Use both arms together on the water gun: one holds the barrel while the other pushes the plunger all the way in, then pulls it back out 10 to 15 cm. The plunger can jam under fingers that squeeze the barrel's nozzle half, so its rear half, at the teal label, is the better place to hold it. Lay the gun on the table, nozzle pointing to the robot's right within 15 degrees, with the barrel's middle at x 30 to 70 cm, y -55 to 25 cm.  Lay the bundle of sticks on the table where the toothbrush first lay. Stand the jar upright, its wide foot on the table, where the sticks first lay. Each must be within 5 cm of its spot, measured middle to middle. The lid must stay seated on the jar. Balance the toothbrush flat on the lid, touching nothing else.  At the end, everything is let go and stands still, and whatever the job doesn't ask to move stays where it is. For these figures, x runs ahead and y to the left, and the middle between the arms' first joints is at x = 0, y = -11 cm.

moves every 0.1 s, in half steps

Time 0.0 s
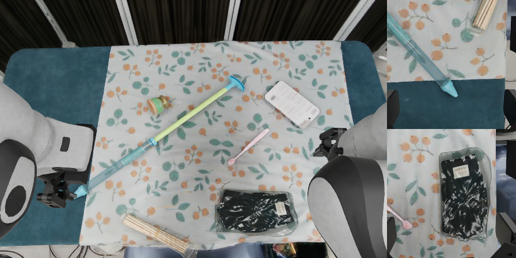C569 R563642279500600499498499400085e561556162 L439643280499600498496498400085e436556163

R496506516502498502500 L501508504502498500500
R492512531501494504500 L505514511504494501500
R488524551501492506500 L508524517502490500500
R484526561499490508500 L509528521500490500500
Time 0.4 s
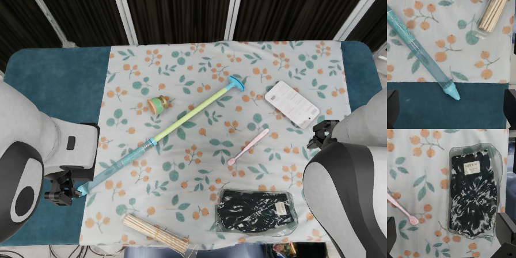C569 R562646286497600500502500400085e562554169 L440646282499600500500500400085e436555165

R484526562499488508500 L509530523500490500500
R484522562499490508500 L509528523500490500500
R484522562499490508500 L509528521500488500500
R484524561499490508500 L507528523500488500500
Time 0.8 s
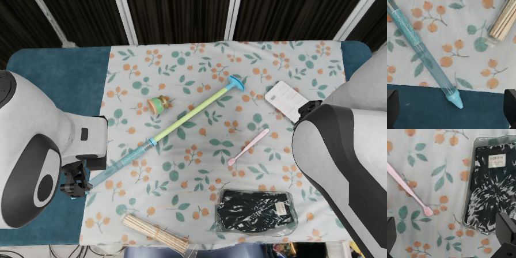C569 R558651299492600499510500401085e563549185 L441652287499600500509500400085e437552172

R484526562499490508500 L507528523500490500500
R484524562499488508500 L509526521500490500500
R484524562499488508500 L509528521500490500500
R484524562499490508500 L509528521500488500500
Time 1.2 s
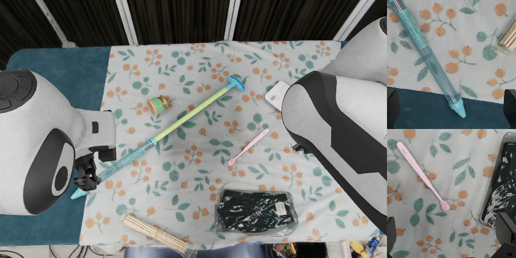C569 R555656311486599498518500402085e563549201 L443658291499600499516500401085e438550180

R484526561499490508500 L507528523500488500500
R484524562497490508500 L509526523500490500500
R484524562497490508500 L509528523500490500500
R484524562497488508500 L509528523500488500500
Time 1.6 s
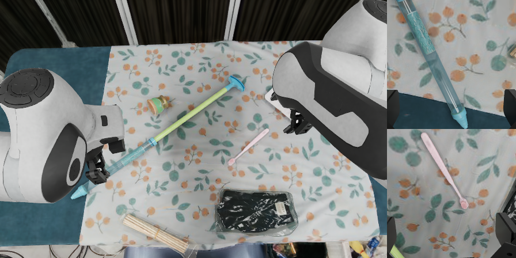C569 R552662323482598495526500403085e561551217 L445664295500600499525500403085e439549188

R484524561499488508500 L509528523500488500500
R484524562497490506500 L509528521500490500500
R484524562497490506500 L509528521500490498500
R482524562497490508500 L507530521500490498500
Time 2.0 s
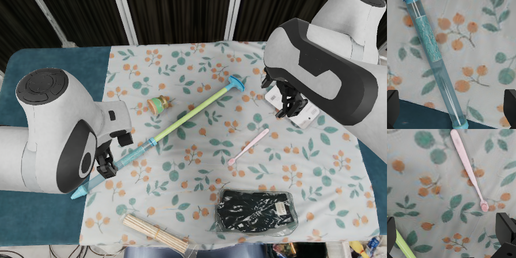C569 R549667336478597493533500406085e560556231 L447670299500600499532499405085e439548196

R484524561497490510500 L507528521500490500500
R486524561497488508500 L509530521500488502500
R484524562497488508500 L509530521502488502500
R482524562495490507500 L505530521502490500500
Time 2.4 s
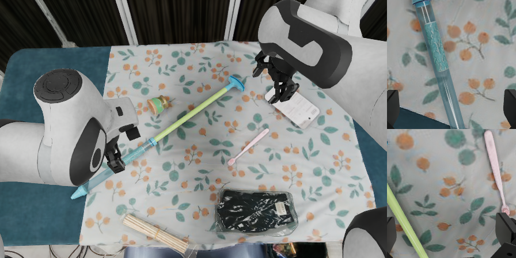C569 R546672348473596489541500409085e559564245 L448676303500600500540500408085e439549204

R484524562495490507500 L504530519500490500500
R486524563497490508500 L506530519500490500500
R484524562497488508500 L508532519500490500500
R484524561495488505500 L506534515500488500500
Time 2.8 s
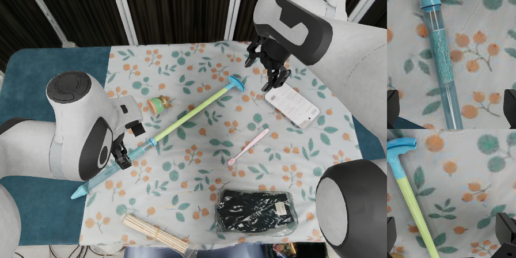C569 R543678360470594484548501412085e560576258 L450682306500600500547500412085e439550212

R484526561495490505500 L504534515500488500500
R483530558495490505500 L504534515500490500500
R481536554495488507500 L504534513500490500500
R481540552495488507500 L503534510500490502500
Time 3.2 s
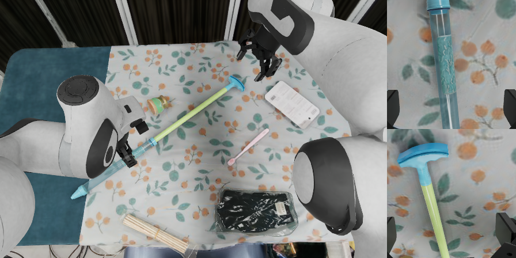C569 R539685372467592479554500416085e560592269 L450689308501600500554499416085e439551219

R490524531498494504500 L501520508
R490524519498494502500 L501518506500494500500
R485522510498494502500 L501518504500492500500
R482534516498494504500 L502524502500494500500
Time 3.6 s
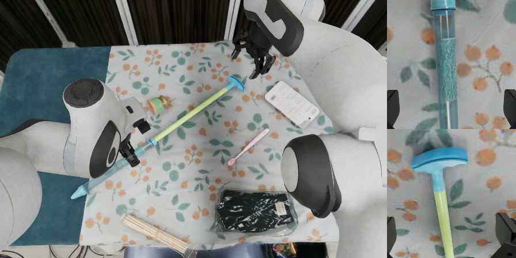C569 R536691376466591476558500419085e560603274 L451693309500600499558499419085e438552223

R493528511 L501516504
R496514501498496502500 L499508504502498500500
R495508495 L500510502500496500500
R493518495498496502500 L500514500
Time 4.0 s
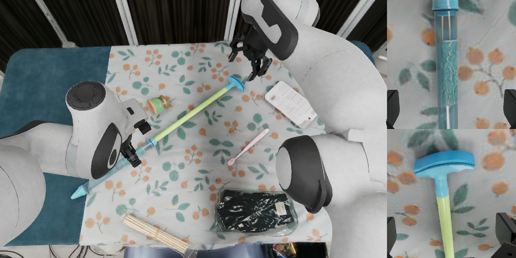C569 R534694376465590474560500420085e560609276 L451696309500600500560499420085e438553225

R494522497 L500512500500498500500
R494514499500496502500 L499508504
R494510497 L500508502500496500500
R494514497 L502510500
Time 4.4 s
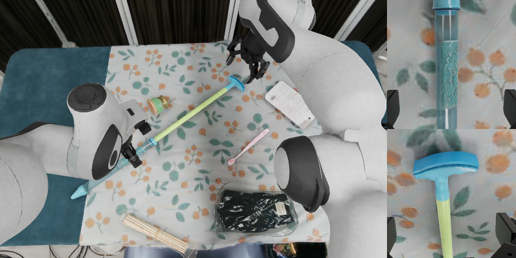C569 R533697375464589473561500421085e560611276 L450697309501600500562499421085e438554227

R496516498498498500500 L502510502
R496508499 L502504502
hold
hold
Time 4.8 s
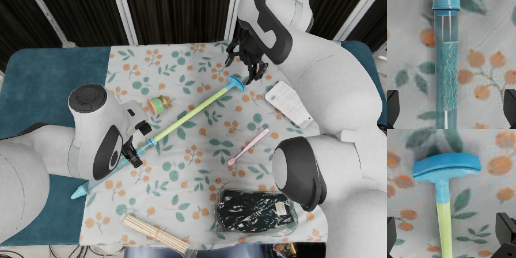C569 R533699375465589472562500421085e560613277 L451698309501600500562499421085e438554228

hold
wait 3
R493512495 L496516499
R485524492 L494530497
R475538489502498500486 L492546497502498500489
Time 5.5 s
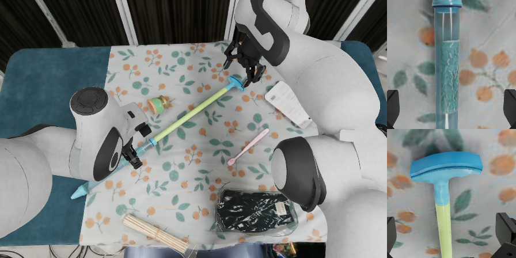C569 R531702374465589472562500422083e559612277 L450702309500600499562499422083e438555231

R473540487502498500486 L492548497502498500489
R479536487500500500477 L494542497500500500482
R485530488500500500487 L498536500500500500491
R491522495502500500476 L500526502502500500483
